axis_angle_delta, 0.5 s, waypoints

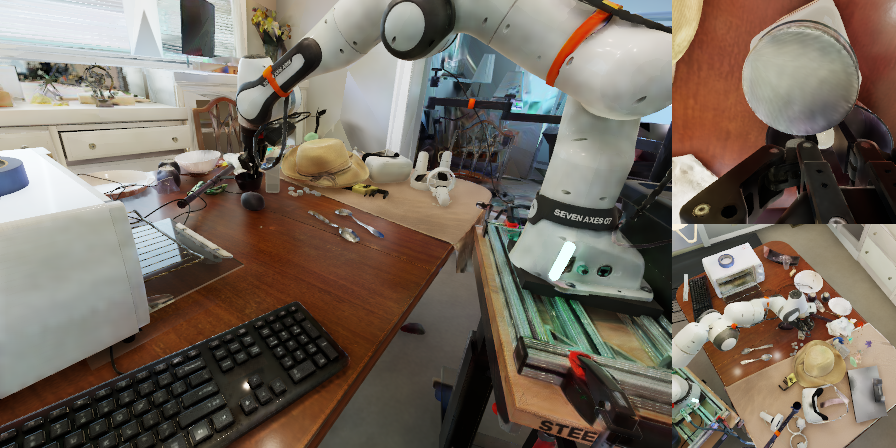R 786 -233 50, 16 -19 -97, 2 98 -19, 19. Camera 248 651 356, 25 -87 -42, -95 -31 8

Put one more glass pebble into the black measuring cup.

position: 1.2 -0.5 -0.7; rotation: 0.00 -0.97 -0.24 1.9; gripper: 0.0
